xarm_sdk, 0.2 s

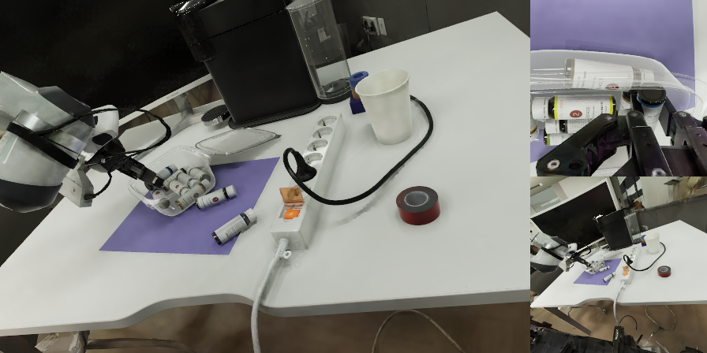R 592 117 42, 45 -7 -89, 48 86 18, 22. Camera 35 -421 374, 76 39 -52, 21 -90 -38
arm.set_servo_cartesian([592.2, 117.2, 42.3, 168.7, 24.8, 146.2])
arm.set_gripper_position(213)

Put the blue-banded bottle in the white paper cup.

arm.set_servo_cartesian([588.1, 107.2, 72.9, 168.6, 24.0, 145.4])
arm.set_gripper_position(0)
